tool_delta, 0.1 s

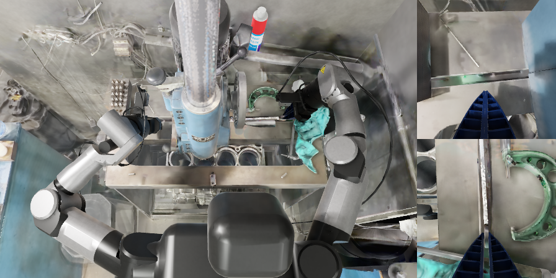R 307 1019 492, -35 94 1, 1 -1 100, 6. L -206 989 455, 13 84 52, 99 -12 -6, 0. Camera 1048, 0 93 36, 100 0 0

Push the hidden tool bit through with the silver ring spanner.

R500500516500497500494
